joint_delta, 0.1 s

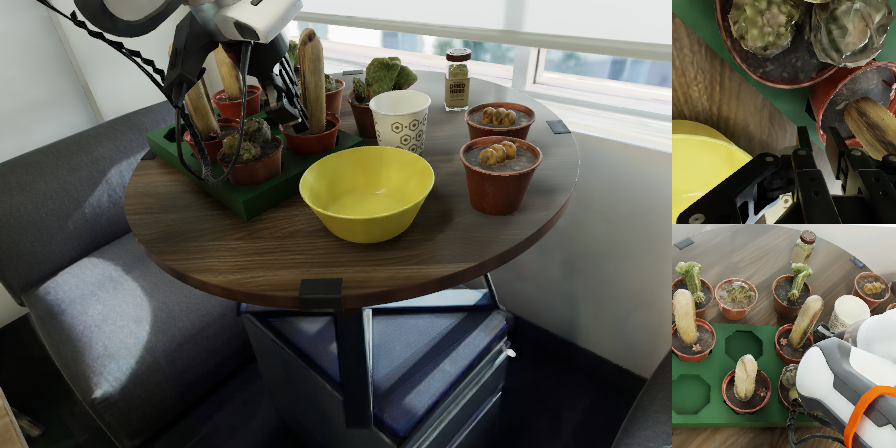R joints -7 5 0 -132 15 159 24, 612 -69 108, 38 5 -92, 64 70 30, 18. Camera 229 -578 379, 52 62 -59, 71 -70 -11

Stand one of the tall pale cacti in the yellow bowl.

R509499498505474499541501
